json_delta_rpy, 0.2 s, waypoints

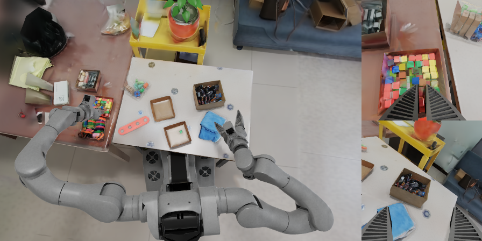R 378 -266 248, 79 0 -61, 30 -88 38, 119. L 550 436 58, 41 -12 -91, -29 -96 -1, 12. Camera 31 -15 1329, 31 -1 -95, -8 -100 -1

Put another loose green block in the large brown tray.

{"right": {"grip": 1.00}, "left": {"position": {"x": 0.1, "y": 0.0, "z": 12.9}, "rotation": {"roll": 0.1, "pitch": -0.1, "yaw": -0.3}, "grip": 0.09}}
